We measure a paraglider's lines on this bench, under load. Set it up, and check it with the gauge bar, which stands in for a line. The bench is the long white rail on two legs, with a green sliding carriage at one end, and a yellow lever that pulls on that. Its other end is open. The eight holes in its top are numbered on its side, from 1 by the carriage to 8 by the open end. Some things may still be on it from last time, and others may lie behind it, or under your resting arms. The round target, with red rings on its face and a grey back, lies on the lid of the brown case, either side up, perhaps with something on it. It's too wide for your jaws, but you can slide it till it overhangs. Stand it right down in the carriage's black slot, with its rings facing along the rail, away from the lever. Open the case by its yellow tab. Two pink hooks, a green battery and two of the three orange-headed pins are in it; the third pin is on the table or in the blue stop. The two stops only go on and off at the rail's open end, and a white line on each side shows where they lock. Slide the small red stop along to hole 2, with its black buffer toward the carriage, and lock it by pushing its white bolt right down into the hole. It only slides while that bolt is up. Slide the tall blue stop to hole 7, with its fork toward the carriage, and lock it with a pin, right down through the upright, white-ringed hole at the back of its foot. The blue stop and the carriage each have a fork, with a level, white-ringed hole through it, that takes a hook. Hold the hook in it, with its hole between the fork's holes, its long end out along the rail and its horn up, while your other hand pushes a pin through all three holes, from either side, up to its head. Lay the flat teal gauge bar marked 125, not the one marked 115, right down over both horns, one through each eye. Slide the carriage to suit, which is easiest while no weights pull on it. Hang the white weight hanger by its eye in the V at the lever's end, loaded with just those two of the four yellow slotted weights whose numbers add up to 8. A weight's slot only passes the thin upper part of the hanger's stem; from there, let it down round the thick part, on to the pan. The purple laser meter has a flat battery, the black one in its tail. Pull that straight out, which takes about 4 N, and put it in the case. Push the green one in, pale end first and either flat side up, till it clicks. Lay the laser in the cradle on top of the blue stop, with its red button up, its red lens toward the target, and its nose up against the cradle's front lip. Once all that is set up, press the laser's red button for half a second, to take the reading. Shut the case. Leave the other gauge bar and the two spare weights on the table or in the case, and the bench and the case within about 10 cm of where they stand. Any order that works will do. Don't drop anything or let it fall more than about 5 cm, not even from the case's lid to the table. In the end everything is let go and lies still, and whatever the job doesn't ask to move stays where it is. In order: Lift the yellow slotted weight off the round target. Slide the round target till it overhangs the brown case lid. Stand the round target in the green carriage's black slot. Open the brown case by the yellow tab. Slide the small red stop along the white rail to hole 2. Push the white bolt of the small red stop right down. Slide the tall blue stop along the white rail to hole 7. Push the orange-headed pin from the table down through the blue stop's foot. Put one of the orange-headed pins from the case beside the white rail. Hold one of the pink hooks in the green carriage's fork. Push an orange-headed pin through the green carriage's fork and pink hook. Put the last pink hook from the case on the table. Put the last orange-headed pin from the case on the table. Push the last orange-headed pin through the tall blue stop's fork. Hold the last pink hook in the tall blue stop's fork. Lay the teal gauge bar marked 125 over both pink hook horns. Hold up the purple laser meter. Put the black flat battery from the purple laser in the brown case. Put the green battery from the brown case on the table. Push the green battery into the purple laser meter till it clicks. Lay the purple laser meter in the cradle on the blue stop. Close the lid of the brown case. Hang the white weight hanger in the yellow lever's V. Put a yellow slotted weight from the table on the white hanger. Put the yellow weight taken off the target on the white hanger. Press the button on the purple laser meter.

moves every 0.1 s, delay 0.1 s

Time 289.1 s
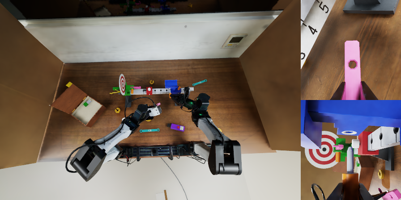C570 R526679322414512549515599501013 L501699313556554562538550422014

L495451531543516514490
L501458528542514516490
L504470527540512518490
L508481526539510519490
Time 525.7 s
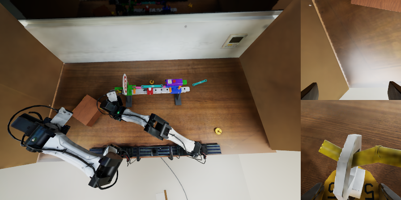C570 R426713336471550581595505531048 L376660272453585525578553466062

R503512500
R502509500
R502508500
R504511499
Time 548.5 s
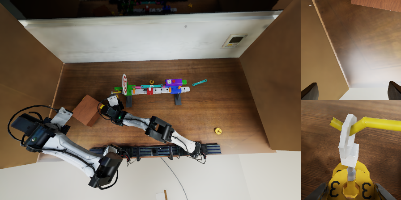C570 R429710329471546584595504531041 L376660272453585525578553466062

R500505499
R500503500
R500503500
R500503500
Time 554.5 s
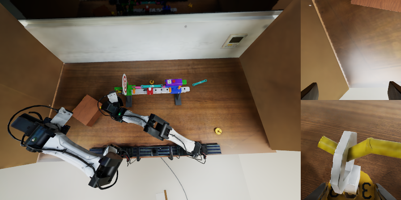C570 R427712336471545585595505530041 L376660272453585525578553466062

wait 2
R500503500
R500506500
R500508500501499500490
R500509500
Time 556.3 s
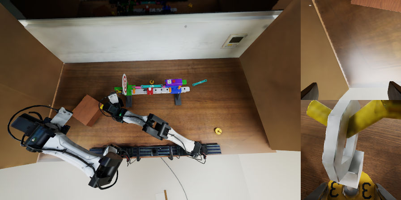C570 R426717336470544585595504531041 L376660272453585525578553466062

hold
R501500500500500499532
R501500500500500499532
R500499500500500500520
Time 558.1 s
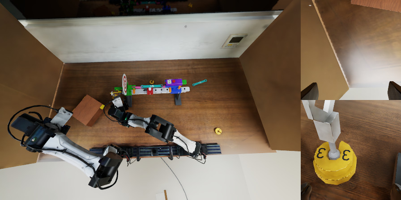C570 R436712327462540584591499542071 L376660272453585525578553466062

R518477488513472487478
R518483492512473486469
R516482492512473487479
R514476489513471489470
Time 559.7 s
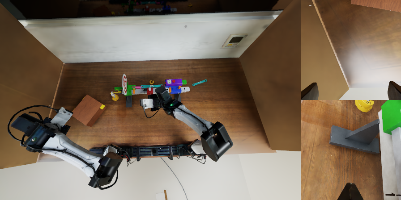C570 R487693316428564526493457590000 L376660272453585525578553466062

R532447507495518494500
R529456511491527494500
R529462514489533495500
R529463516489536496500
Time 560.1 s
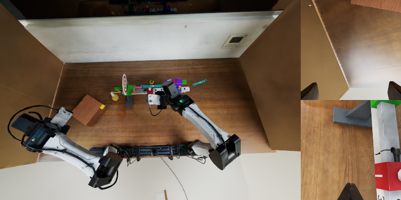C570 R500680315443577529507470595000 L376660272453585525578553466062

R530464517489538496500
R531462519489539498500
R531464522489540498500
R533467527488541500500
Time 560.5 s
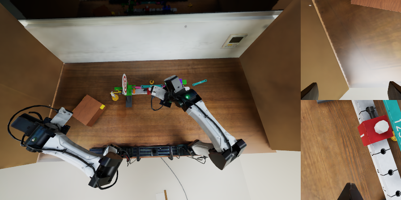C570 R510670316460585534535481592000 L376660272453585525578553466062

R535467530488542502500
R536462541494538510500
R536457550500534516500
R530469548503526519500
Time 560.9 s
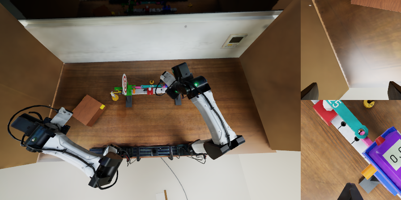C570 R526658328474588540574491567000 L376660272453585525578553466062

R521484541504518519500
R505500524502509515500
R496511510499503509500
R492514500496500506500
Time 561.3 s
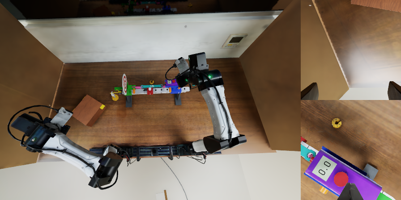C570 R533656339471582549585499553000 L376660272453585525578553466062

R493505499498499504500
R493499500500499504500
R493498500500499504500
R493498500500499503500
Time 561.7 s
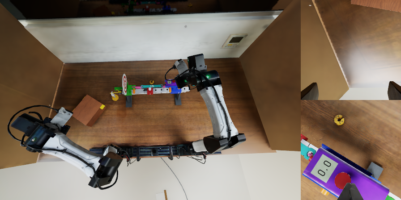C570 R533657338470583547584500554000 L376660272453585525578553466062

R494498500500499503500
R495498500
R497499500
R498499500
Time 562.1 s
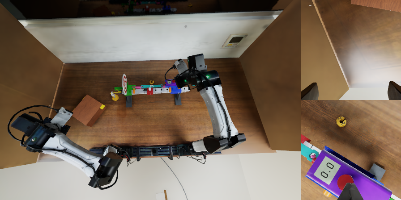C570 R532657339468582547584502554000 L376660272453585525578553466062

hold
hold
hold
R498506499
R496511498501499499500
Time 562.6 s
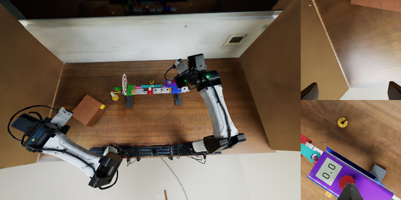C570 R531657339467582547584503554000 L376660272453585525578553466062

R496512496
R497507494
R498502495
R499504495
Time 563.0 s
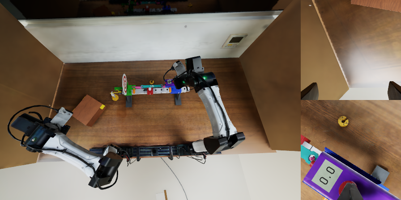C570 R530661339467582547584503554000 L376660272453585525578553466062

R499506496
R499509496
R498511496
R498510496
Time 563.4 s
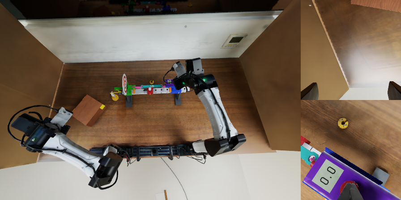C570 R530662339466580549584502554000 L376660272453585525578553466062

R499510496497500498500
R499510496497500498500
R499510496497500498500
R499510496497500497500
R499510496497499497500
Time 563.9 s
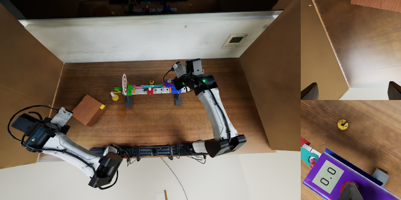C570 R530662339466580550584502554000 L376660272453585525578553466062

R499509497497499498500
R499509497497499499500
R499509497497499499500
R499509497497499499500
R499499497497499499500
R499489496497499499500
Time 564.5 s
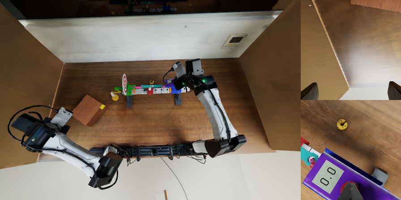C570 R530662339467580550584501554000 L376660272453585525578553466062

R499479498
R499470504
R499472509504500501500
R499477509506500501500
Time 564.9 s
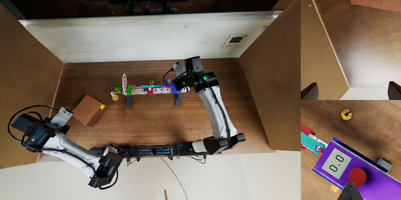C570 R530659336468584543584504554000 L376660272453585525578553466062

R499485507505500501500
R499488506504500500500
R499488506504500500500
R500488506504500500500
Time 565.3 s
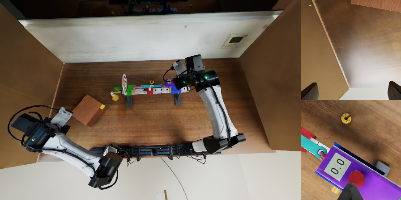C570 R530657336468583545584503555000 L376660272453585525578553466062

R501490505503500500500
R501494504
R501497502
R502500501
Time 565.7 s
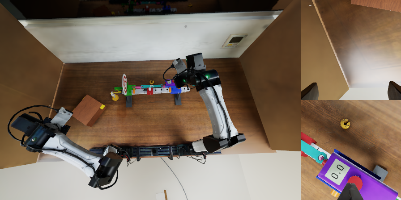C570 R529655338467582547584502555000 L376660272453585525578553466062

hold
hold
R511497499502504501514
R521495497504507501509
R541492487509514502524
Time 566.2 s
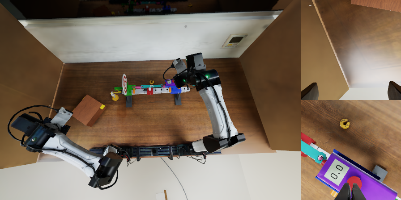C570 R530655338468582548584502554007 L376660272453585525578553466062

R559488477513521503517
R566486467515525503529
R565489464516526504520
R560501463514526504530
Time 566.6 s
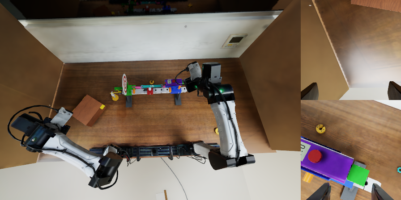C570 R548651332478572566593496536042 L376660272453585525578553466062

R558510462513527504521
R553517461513527503530
R550519460514527503521
R548525457515528503515
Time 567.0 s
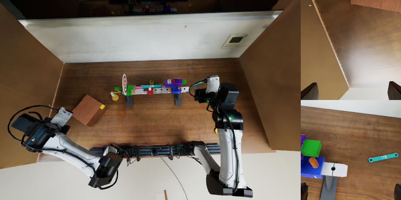C570 R566651320497557582600494508082 L376660272453585525578553466062

R549531456516529503506
R539532465512524503500
R529529475508519503500
R516521488504511503500
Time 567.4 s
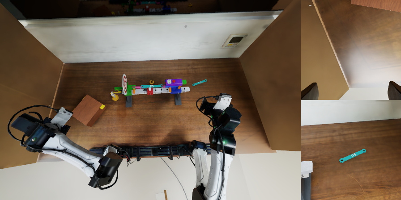C570 R581658307523540589597496477092 L376660272453585525578553466062

R509515493501506503500
R504507497501503502500
R502507498
R501507498
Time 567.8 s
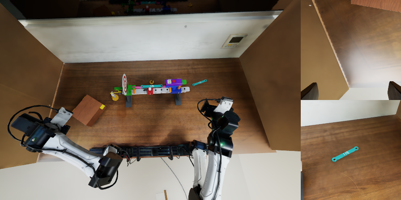C570 R583660305526539588596497473092 L376660272453585525578553466062

R501507498
R501505498
R501503499
hold
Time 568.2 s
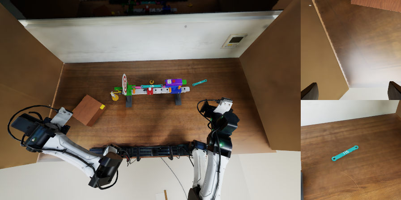C570 R583661305526539588596498472092 L376660272453585525578553466062

hold
hold
hold
hold
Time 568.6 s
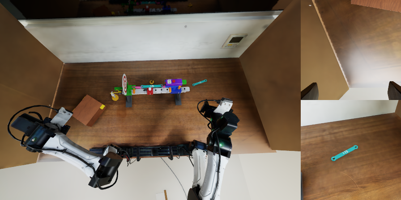C570 R583662305527539588596498472092 L376660272453585525578553466062

hold
hold
hold
hold
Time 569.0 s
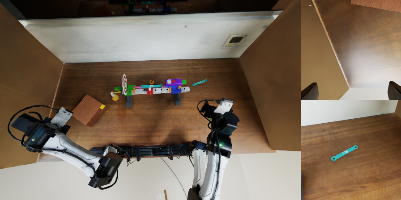C570 R583662305527539588596498472092 L376660272453585525578553466062

hold
hold
hold
hold
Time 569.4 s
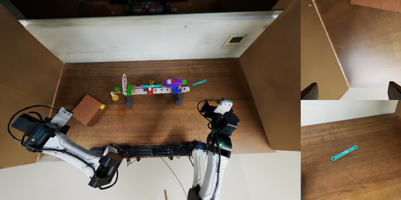C570 R583662305527539588596498472092 L376660272453585525578553466062

hold
hold
hold
hold
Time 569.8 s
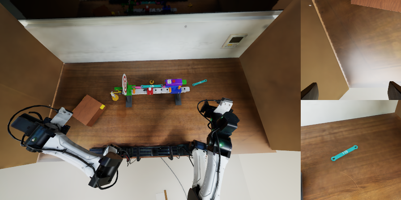C570 R583662305527539588596498472092 L376660272453585525578553466062

done
